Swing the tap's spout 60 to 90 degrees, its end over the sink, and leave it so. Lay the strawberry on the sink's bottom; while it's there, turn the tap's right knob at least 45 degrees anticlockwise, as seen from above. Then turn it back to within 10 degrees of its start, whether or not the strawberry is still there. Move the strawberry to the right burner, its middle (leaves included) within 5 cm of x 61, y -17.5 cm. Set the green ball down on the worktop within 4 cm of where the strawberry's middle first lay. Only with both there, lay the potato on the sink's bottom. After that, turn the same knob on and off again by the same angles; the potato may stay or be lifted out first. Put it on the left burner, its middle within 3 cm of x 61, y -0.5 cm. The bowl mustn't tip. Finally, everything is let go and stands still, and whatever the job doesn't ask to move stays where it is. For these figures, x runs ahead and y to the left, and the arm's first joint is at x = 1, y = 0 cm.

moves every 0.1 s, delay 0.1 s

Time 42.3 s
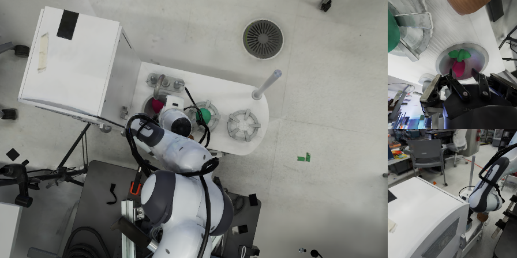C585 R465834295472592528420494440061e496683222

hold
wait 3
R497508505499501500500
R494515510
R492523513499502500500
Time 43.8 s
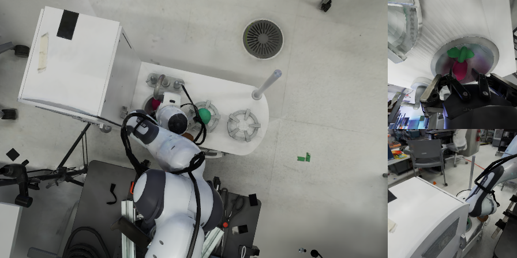C585 R462842299472592528420494441061e490691222

R498519507
R497519507
R497518506
R498516505
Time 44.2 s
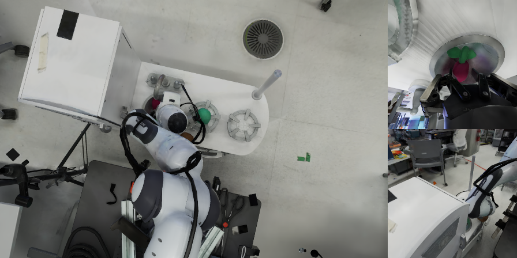C585 R461844300472592528420494441061e489694222

R499514504
R500512503
R500511503
R500509503
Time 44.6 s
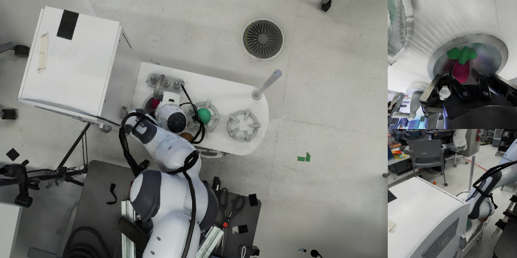C585 R461846300472592528419493441061e487696222

R500506504
R501503503
R501500502
hold
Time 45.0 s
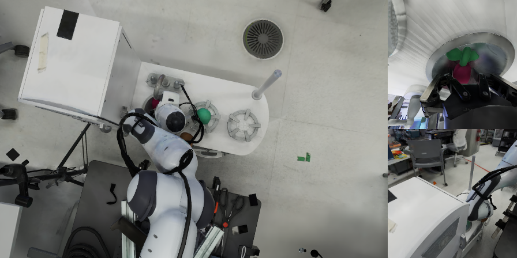C585 R460848301473592528419493442061e485698222

hold
hold
hold
hold
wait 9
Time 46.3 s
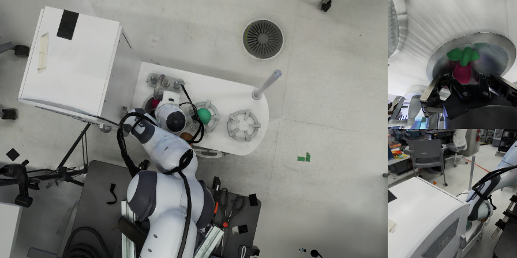C585 R460848301473592528418493443061e485698222

hold
R500498500
hold
hold
R500500500500500500460
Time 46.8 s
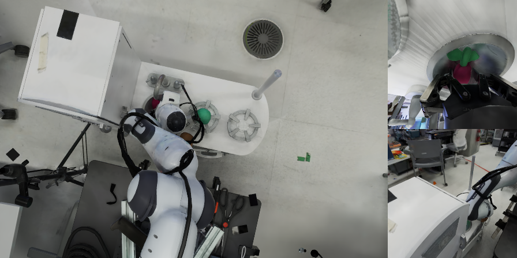C585 R461848301473592528418493443061e486698222

R500500500500500500460
R500500500500500500460
R500500500500500500460
R500500501500500500460
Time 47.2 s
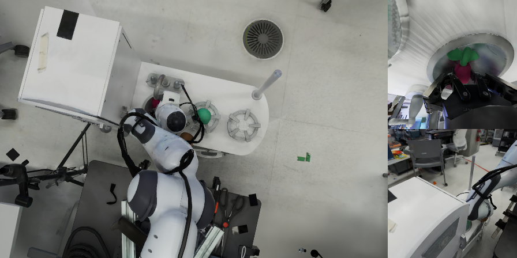C585 R461848301473592528418493443044e486698222

R500500501500500500460
R500500501500500500460
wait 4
R499490500
R499480500
R499468500
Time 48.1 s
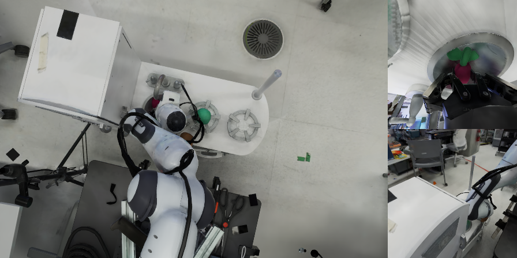C585 R461847301473592528419493442044e486697222

R500459499
R500458498
R500460496
R500468494
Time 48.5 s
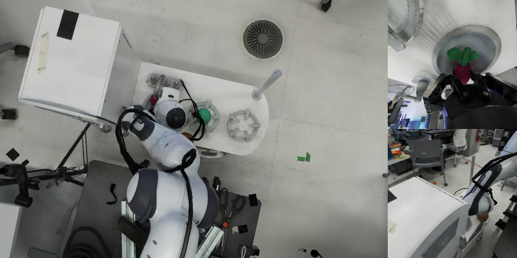C585 R461837303472592527419493442044e488688224

R499475494
R499484495
R499491496
R499495498
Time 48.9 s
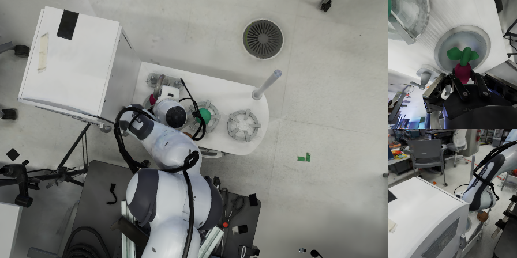C585 R461830301472592526419492441044e489680224

R499497500
R499498501
R499498502
R499498502
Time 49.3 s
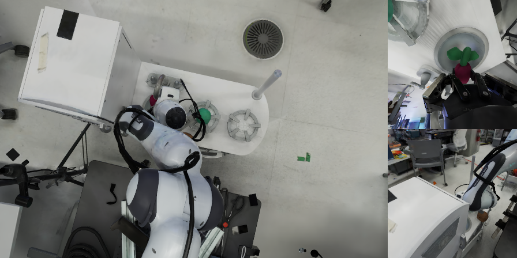C585 R461830301472592526419493442044e489680224

R499498502
hold
hold
hold
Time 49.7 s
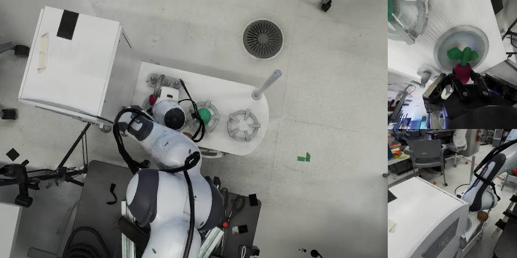C585 R460829301473592528418493443044e490679224

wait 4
R507494492
R514488485
R527477476
R537467470
R546458470
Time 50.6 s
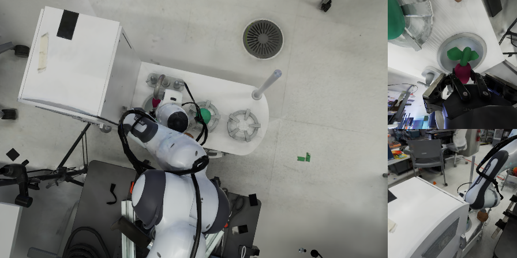C585 R465827298474592528417493445044e494676223

R549453473500496500490
R547457478500496500490
R543465481500496500490
R536473484499496500490
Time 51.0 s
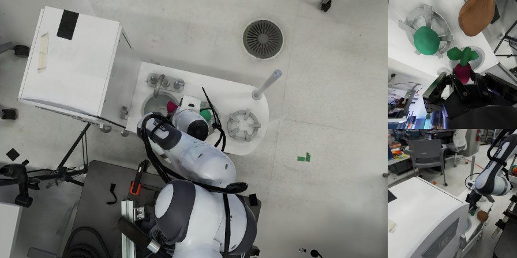C585 R481815292474592529416494445044e506664217

R535483487499496501490
R537490490499496501490
R538494493499496501490
R541497494500496501490
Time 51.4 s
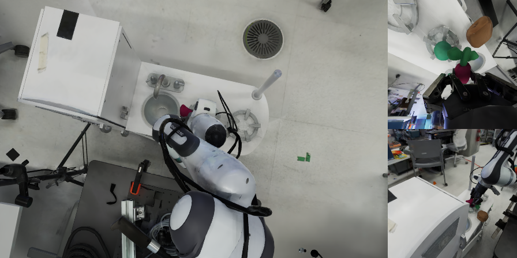C585 R494810288474592529416494445044e514658211

R544498495500496500490
R544500497500496500490
R545501499500496500490
R547501500500496500490
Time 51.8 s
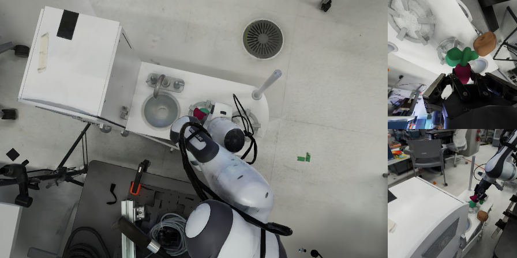C585 R507808285474592529417493445044e520657206

R546502500500496500490
R548502500500496500490
R549503500500496500490
R548503500500496500490
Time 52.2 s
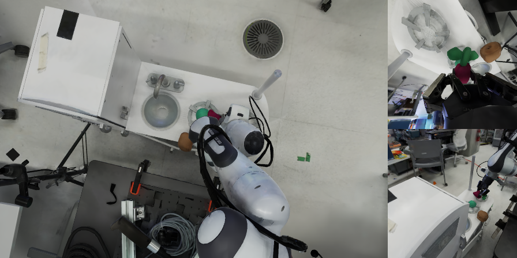C585 R522808283473592529417493445044e525657201

R548504501500496500490
R549505501500497500490
R547507501500497500490
R546515501500497500490
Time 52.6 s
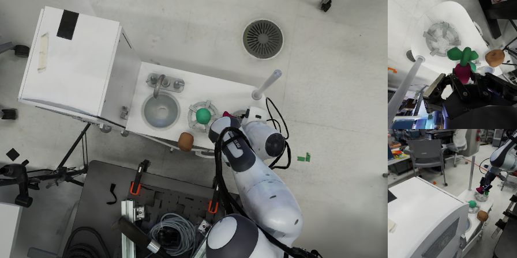C585 R536806281473592528417493445043e529658197

R546524501501496500490
R538527503501496500490e511538495
R528536504501497500490
R519540506
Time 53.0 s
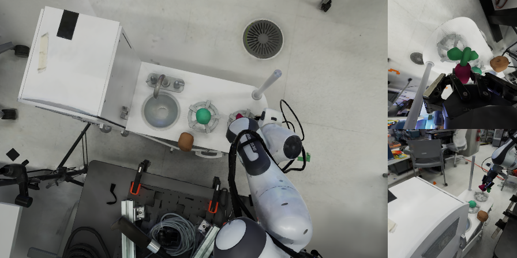C585 R547810279473592528417492445043e532662195

R513541507
R509534507501497499490
R508530507500497499490
R507526507500497499490
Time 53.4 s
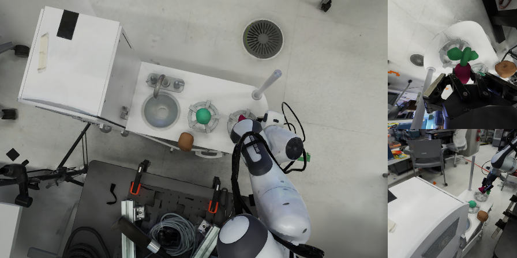C585 R549817279473592528417492445043e533669195

R506524507500496499490
R505523506500496499490
R505522505500496499490
R505522504500497499490
